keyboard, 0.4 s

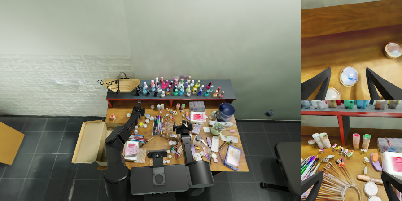R 216 1279 571, -7 37 93, 100 1 7, 99. L -122 1363 750, 13 67 73, 98 1 -18, 60. Camera 1403, -2 85 52, 100 2 0

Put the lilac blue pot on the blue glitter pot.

L> d1 f6 s1 x17
